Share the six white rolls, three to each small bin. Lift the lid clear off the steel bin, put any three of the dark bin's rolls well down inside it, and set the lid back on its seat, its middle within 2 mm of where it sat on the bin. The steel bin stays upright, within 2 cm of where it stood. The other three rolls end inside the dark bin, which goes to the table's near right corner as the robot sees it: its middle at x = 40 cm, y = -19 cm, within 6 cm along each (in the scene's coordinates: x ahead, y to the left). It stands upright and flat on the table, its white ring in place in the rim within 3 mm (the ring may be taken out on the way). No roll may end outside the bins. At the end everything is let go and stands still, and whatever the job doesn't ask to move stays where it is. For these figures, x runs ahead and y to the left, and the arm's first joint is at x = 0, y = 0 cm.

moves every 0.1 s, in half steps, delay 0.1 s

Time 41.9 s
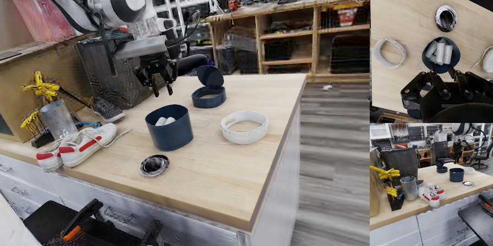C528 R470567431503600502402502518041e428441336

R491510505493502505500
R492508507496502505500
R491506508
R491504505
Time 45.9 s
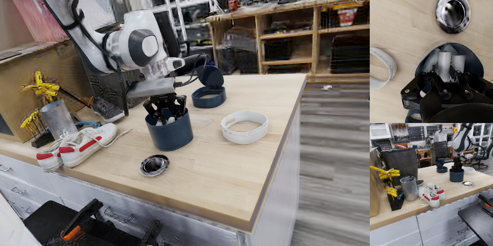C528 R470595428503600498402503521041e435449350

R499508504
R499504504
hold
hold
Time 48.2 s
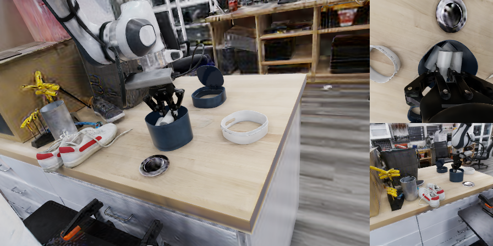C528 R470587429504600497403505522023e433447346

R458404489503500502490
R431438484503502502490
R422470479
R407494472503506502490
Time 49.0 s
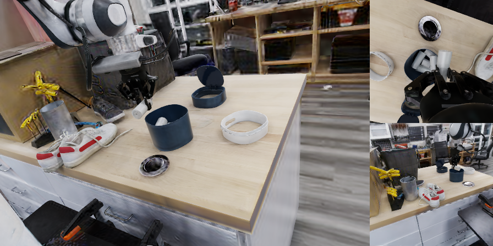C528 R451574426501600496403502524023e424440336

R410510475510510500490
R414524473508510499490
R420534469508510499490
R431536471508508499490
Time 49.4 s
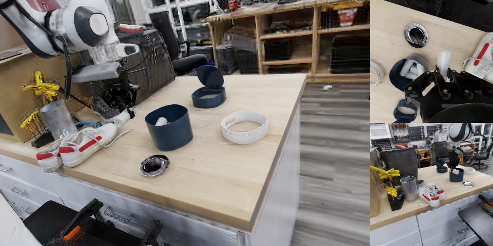C528 R438577423500600496404501527023e421439334

R440550470508508499490
R447560470508506499490
R452570470508506499490
R459574475506506499490
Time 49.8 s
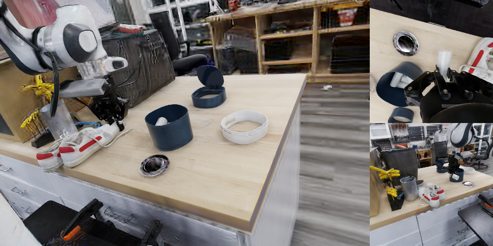C528 R429584419500600498405500530023e419439335

R468572479506504499490
R476562486505502497490
R482552491505502497490
R488536496505502497490
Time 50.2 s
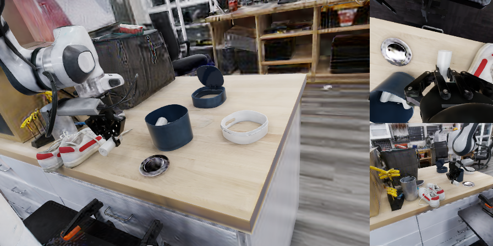C528 R424594415499600497405500532023e420441340

R494528501505500497490
R500524503507500498490
R503524505508500496490
R505524504505500497490
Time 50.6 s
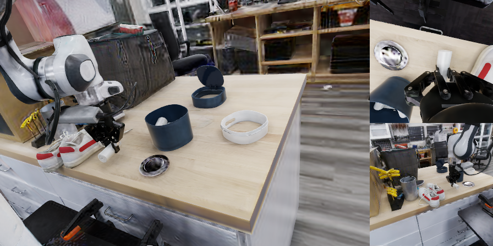C528 R422599414499600497405500532023e421443344

R503524502505500497490
R502524504505500497490
R502522507505500497490
R502516507505500497490
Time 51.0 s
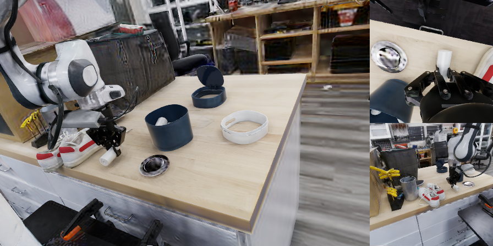C528 R422602413499600497405500533023e421445346

R503510510505498497490
R503504510507498498490
R503502512507498498490
R504502511507500498490
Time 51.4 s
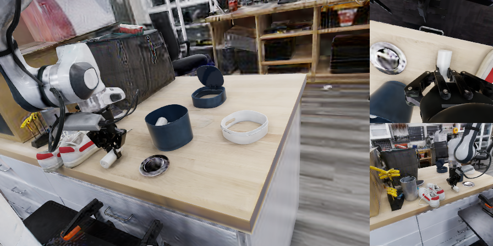C528 R422603413499600497405500533023e421445348

R504502511505500497490
R502502507
hold
hold
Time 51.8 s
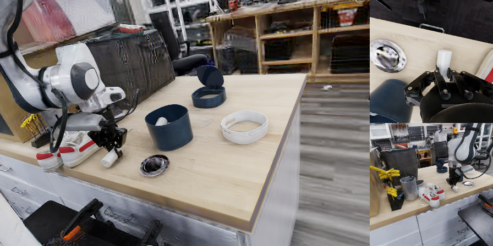C528 R422603414500600499405500532023e421446348

hold
hold
hold
hold
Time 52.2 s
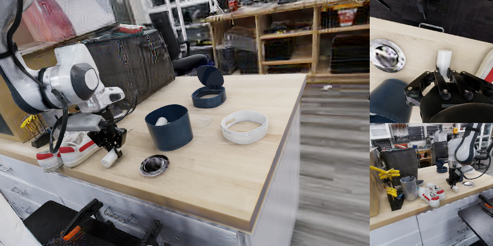C528 R422604415500600500405500533023e421446348

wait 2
R501500498500500500520
R501500498500500500520
R501500498500500500520
R501500498500500500513
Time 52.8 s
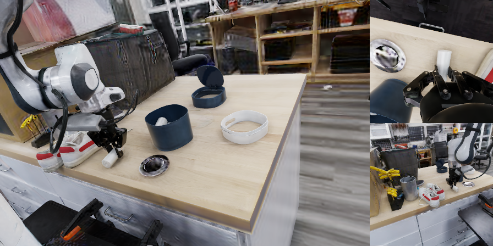C528 R422604415500600500405500533033e421446348

R500500497500498500505
hold
hold
hold
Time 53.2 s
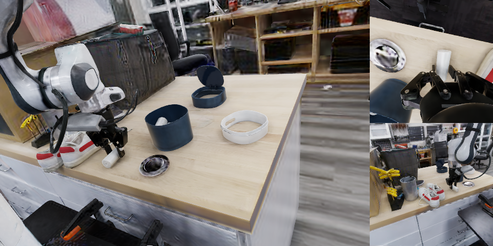C528 R422604414500600500405500532042e421446348

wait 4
R500498503486500504500
R502498504471500510500
R501498508459500516500
R499496520454502519500
R494500523451502523500
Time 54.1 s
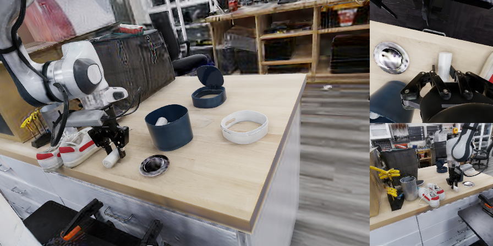C528 R424603412499599487405503532042e422446349

R488506524450502524500
R483508525449502526500
R480508525448502527500
R479508527448502527500
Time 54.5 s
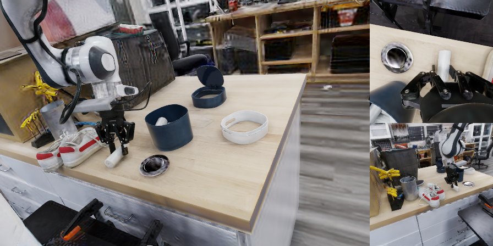C528 R426602413492593464405504532042e426452356

R478506528448504527500
R479506529448504527500
R479504529448504530500
R479504529448504530500
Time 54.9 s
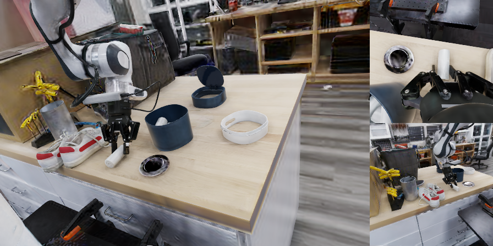C528 R426602413486580442405505531042e430463367

R478502531448506530500
R479502532448506530500
R479500532449506528500
R480500535449506528500
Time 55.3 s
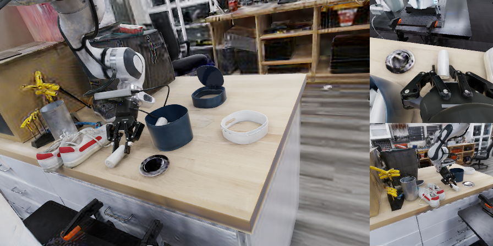C528 R426602414479562424405505530042e433479377

R480500535449506528500
R478502534463506524500
R478506531478506518500
R477502525489504514500
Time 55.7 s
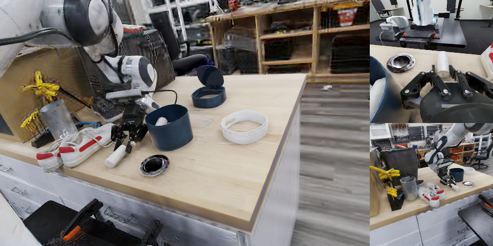C528 R427603415474542413405504531042e435499384

R477490523494504511500
R477488523498504509500
R478488518498504509500
R482490513499502507500
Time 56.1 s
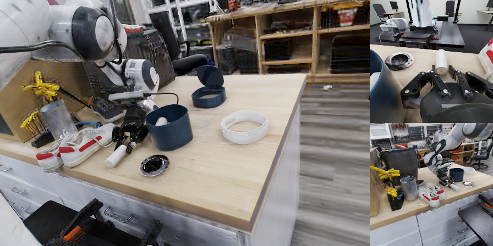C528 R425603417472539412405503531042e434506385

R490494510
R498496506
R503496502
R506498499
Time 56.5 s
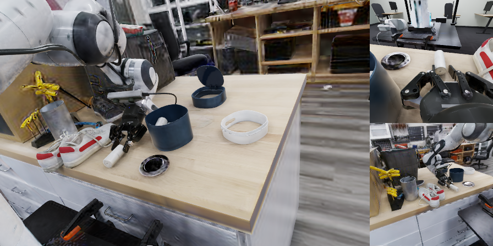C528 R423602419471538412405501532042e434508386

R504498498
hold
hold
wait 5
R500498497500500500460
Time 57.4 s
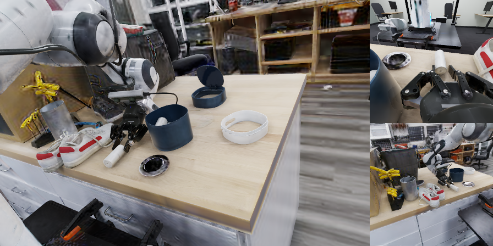C528 R424602419470538412405500532042e434508386

R500498497500500500460
R500498497500500500460
R500498497500500500469
R500498497500500500477
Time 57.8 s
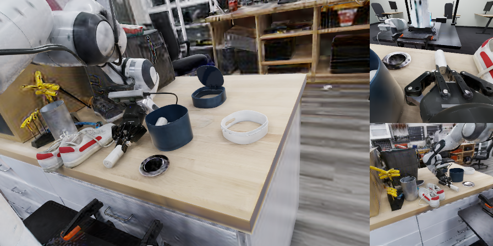C528 R424602419470538412405500532022e434508386

R500498497500500500477
R498498499500500500477
hold
hold
hold
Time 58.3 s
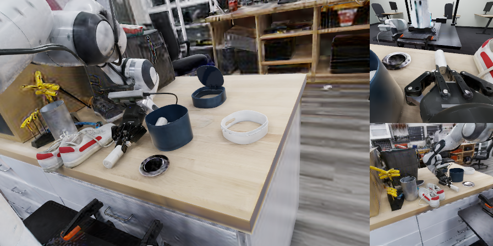C528 R424602418471537412405500532022e434507386

hold
R498456503514498496490
R493410505527496491490
R491368508540494488490
R489336504546492488490
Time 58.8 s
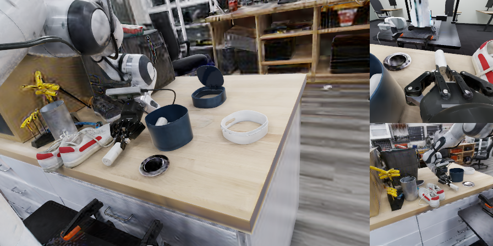C528 R424598420472543414405500531022e433499384

R486332499548490487490
R482342491548488487490
R475370493547484489490
R467394499547482492490
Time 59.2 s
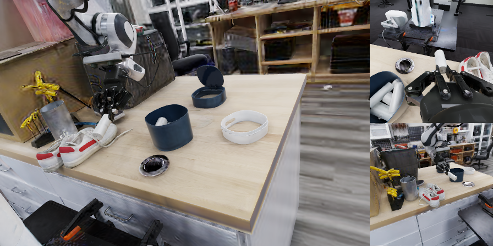C528 R421573424478564426404499527022e429470372

R457420512546478493490
R450436524545474495490
R442452538544470496490
R437462547542468498490
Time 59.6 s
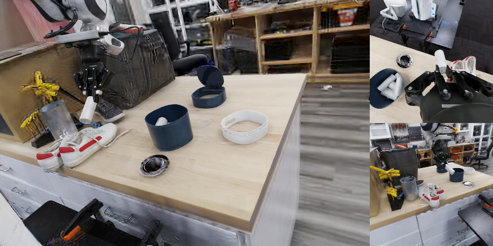C528 R414558426486579440402496518022e423453359

R456478539532474498490
R457484545532472498490
R456488552532470498490
R464492548528472497490
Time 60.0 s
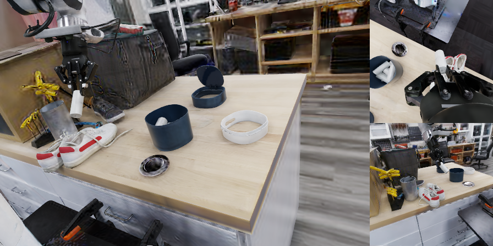C528 R404554431491588453400493505022e419448352

R453488552530470498490
R445484559534468499490
R458486553530472498490
R451482555532470498490
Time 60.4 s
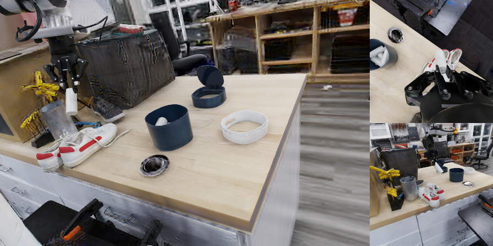C528 R396552437495594465401491492022e416446349

R447480560534468499490
R455484553530472498490
R448482556530472498490
R441482561532470498490
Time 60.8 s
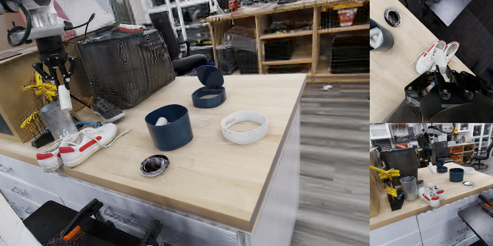C528 R388550443497598478403492479022e413444347

R449484557530474498490
R443484559530474498490
R439484564530472501490
R444484560528476500490
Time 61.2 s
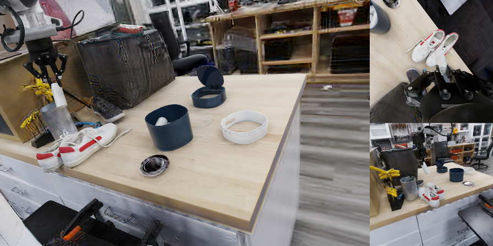C528 R379548450497600491406495467022e411444345

R437486563529476502490
R432488566529478502490
R430490569527478504490
R432494566523482503490
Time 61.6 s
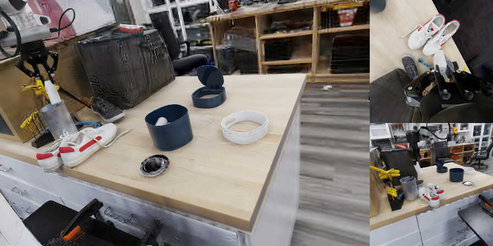C528 R370546456495600504409497458022e410444345

R440500562519484505490
R448502558515488504490
R457502558513490503490
R461500556510490503490
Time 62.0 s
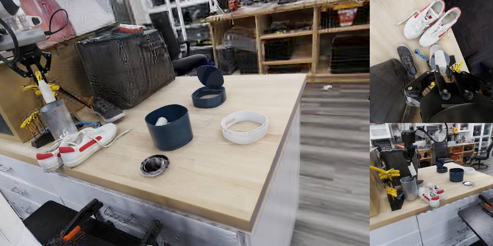C528 R362546461493599511412499453022e409444346

R465498554510492503490
R466496552510492503490
R467496551509492502490
R467496548509492502490
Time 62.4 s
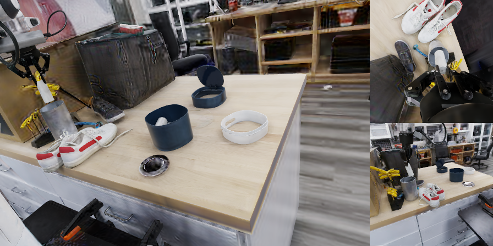C528 R359546463491599514413499451022e408445348

R466496549509492502490
R471496546509494502490
R476498543507494501490
R482498539504496501490
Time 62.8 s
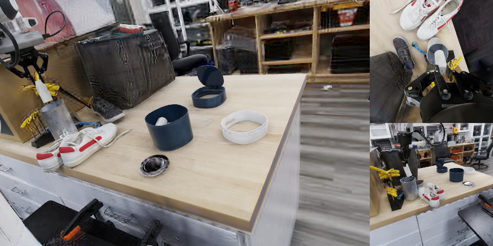C528 R357546465490598516413499450022e408446349

R483496538504496501490
R483496538504496501490
R484496536504496501490
R487496533
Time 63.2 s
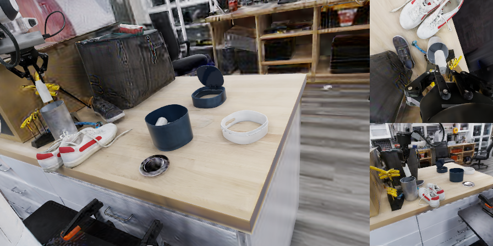C528 R356546466490598516414500449022e408446350

R489496527
R493494518
R498494509
R500494500
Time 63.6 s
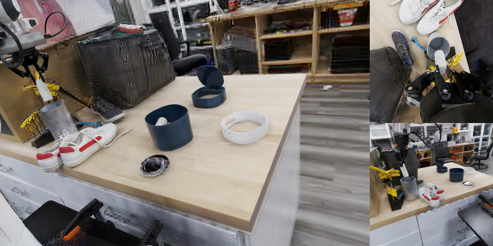C528 R355546470489598518414500448022e408448353

R504496495
R503498492
R503498492
R505498494
R505498494
R505498494
R503498492
R503498492
R503498492
R507506488511502506490
R511516480521504512490
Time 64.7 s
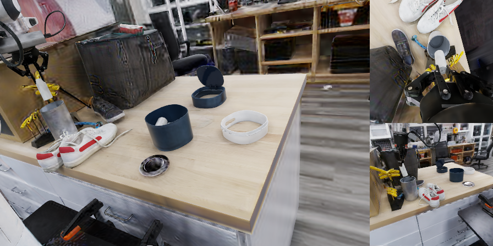C528 R354546470489598518414500448022e408448352

R512524479529506518490
R512530472532508521490
R511536473525506517490
R509538479520504513490
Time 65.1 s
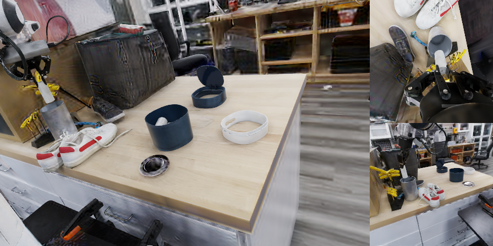C528 R355549469483594531413500450022e409446349

R505542491513502510490
R499546502509502507490
R497550510507502508490
R495556519506502505490
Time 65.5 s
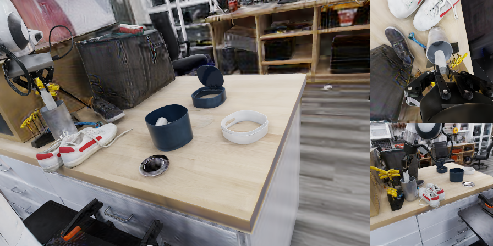C528 R356555466480591536413500451022e410445348

R493560522506502505490
R491562524505500504490
R491560521
R494556521
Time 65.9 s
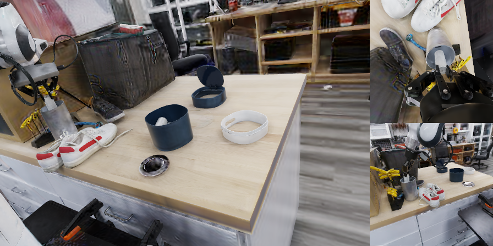C528 R356563467479591536413499451022e410448352

R494540521506502502490
R494534521506502502490
R494530521
R494528521
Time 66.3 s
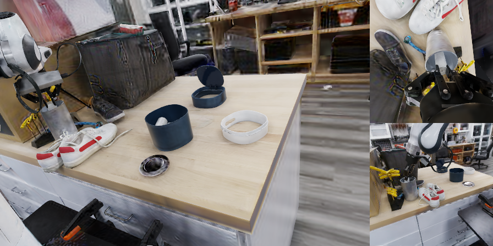C528 R356569467478590537413499451022e409450356

R497524520
R495524522
R495524522503502500490
R495526522
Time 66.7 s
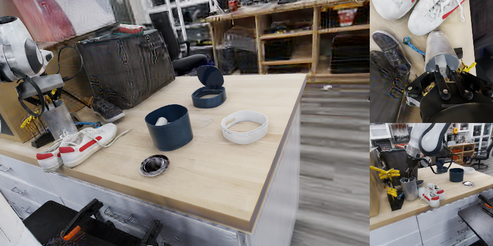C528 R356572467478590537413499451022e409451357

R494526523
R493520525
R493514525
R493510525
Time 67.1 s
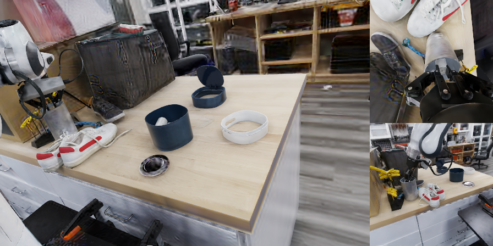C528 R356574467479591536413499451022e408452358

R494508526
R496508525
R496508525
R494508521
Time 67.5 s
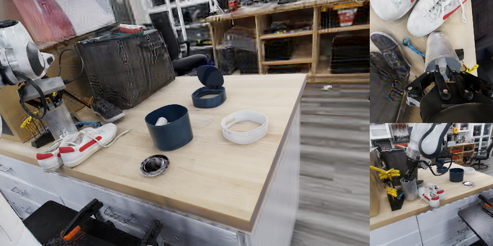C528 R356574468479591537413499451022e408453359

R494508513
R497504508
hold
hold
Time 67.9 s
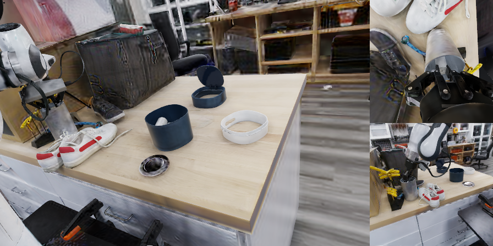C528 R355576470478590538413500451022e407454360

R501496498
R502496497
R502498497
R502498497
R502498497
R502498497
R502498497
R502498497
R502498497500500500514
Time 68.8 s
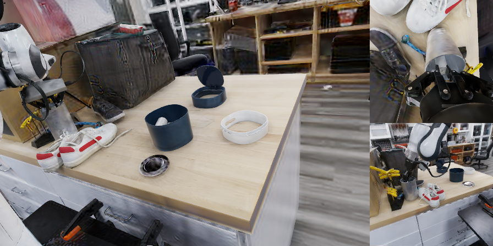C528 R355575470478590538413500452022e407455361

R502498497500500500514
R502498497500500500514
R502498497500500500509
R502498497
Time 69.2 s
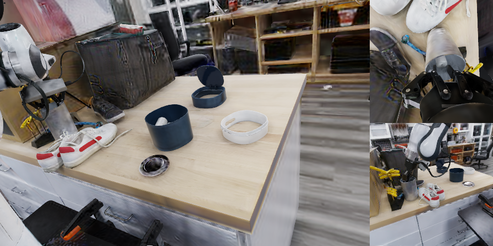C528 R355575470478590538413500452036e407455361

R502498497
R501500496
R501500496
R499502494
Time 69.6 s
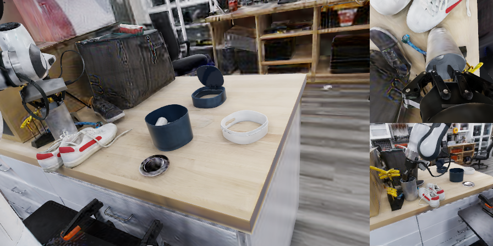C528 R355575471478590538412500452036e407454360

R499502494
R501500496
R502466494
R503432492
